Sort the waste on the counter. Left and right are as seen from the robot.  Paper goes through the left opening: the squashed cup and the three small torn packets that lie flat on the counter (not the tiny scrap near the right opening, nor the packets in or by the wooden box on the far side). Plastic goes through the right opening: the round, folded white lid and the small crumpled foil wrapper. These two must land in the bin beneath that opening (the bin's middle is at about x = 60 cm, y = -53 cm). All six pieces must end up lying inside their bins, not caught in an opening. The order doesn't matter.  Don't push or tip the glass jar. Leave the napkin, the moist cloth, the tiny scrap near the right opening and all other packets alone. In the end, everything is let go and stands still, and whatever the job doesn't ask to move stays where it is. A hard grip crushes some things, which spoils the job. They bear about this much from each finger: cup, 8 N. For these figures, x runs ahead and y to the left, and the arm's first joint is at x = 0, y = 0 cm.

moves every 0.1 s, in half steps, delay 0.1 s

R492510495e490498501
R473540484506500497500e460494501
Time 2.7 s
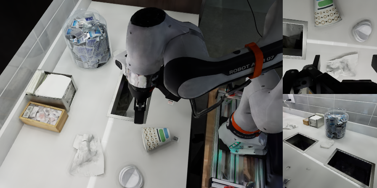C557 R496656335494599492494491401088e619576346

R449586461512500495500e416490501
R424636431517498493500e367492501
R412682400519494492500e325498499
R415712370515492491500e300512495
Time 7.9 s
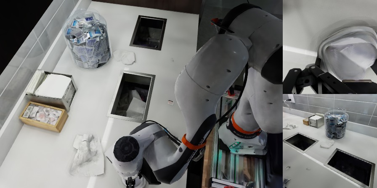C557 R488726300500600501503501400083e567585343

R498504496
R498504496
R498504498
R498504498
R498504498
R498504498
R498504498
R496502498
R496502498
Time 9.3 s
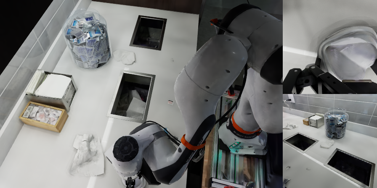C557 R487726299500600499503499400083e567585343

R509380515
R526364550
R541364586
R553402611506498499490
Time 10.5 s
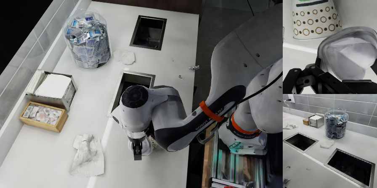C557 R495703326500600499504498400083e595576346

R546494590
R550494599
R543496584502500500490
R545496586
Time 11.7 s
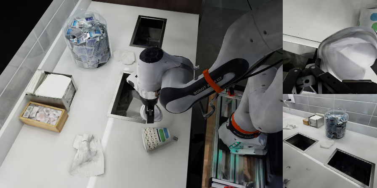C557 R506703361500600497505497400083e606575348

R538504592506498501490
R539506602508498501490
R535506587508498501490
R534508589508498501490
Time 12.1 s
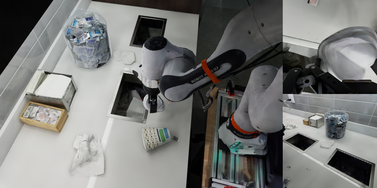C557 R509704372500600497505497400083e607575350

R534510591508496499490
R535512601508496499490
R531512585506498499490
R529514587506498499490
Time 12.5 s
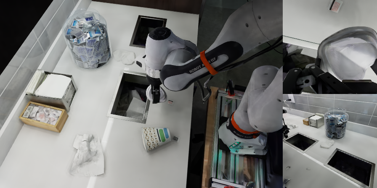C557 R513704384499600497506497400083e607575351

R528516591506498499490
R527516601506498497490
R522512588506498497490
R520512592506498497490
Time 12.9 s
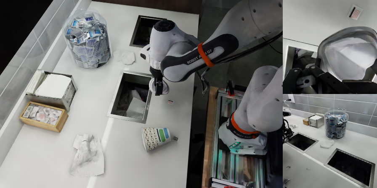C557 R516706396498600497506497400083e606575353

R518512596506496497490
R521512604506496497490
R518512590505498494490
R516512592505498494490
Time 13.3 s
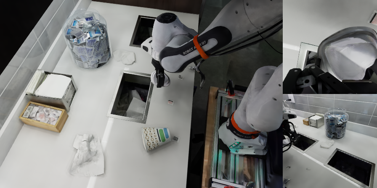C557 R518707407498600498507498400083e603575356

R512512595505498494490
R511512605504496496490
R508510589504498496490
R504512591
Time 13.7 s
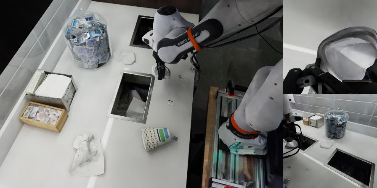C557 R520708420498600498508499400083e598576360

R496512592
R491512600
R493512584
R491512586
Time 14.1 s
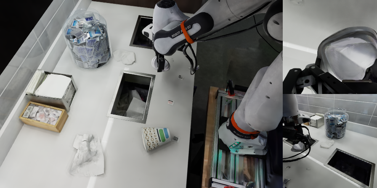C557 R519709432498600500508500400083e592577364

R488512589500498496490
R486510597
R489510581
R491510582
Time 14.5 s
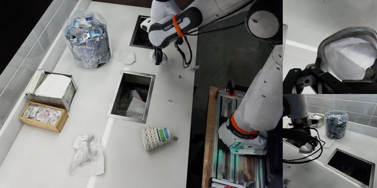C557 R517710445498600502509502400083e585580369

R491510584494500495490
R490510593494500495490
R493508578494500495490
R491510582496500496490
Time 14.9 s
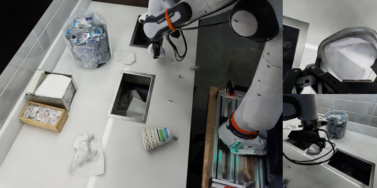C557 R515711457498600502510502400083e578584375

R489510583494500495490
R488508593494500495490
R491506578494500497490
R489510583
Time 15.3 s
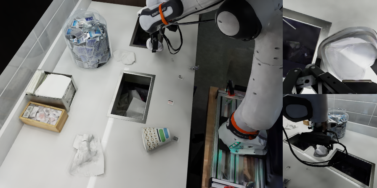C557 R514712469499600502510502401083e573588381

R487512585
R484512593
R487510577
R485518579
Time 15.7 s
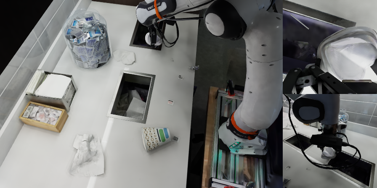C557 R512713481499600502510502401083e568594387

R483522581494500497490
R482526589
R486522571
R486526567
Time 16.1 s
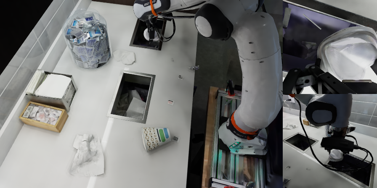C557 R510716492500600502511502401083e564602394

R487526559
R487524555
R490520551
R495514536
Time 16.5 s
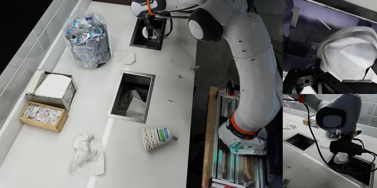C557 R509720500501600502511502401083e562609400

R495512530
R496508526
R496508524
R498508522
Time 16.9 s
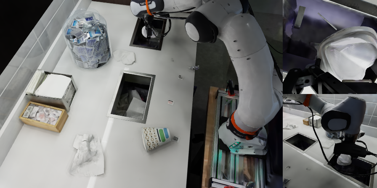C557 R508722504501600502512502401083e560614403

R500508522
R500508522
R500504518
R501500512494502501514
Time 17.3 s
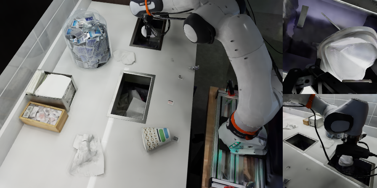C557 R507724507501600502512502401083e560617405

R501494506494502501506
R504492504494502501506
R504492502494502501500
R506494503494502501500
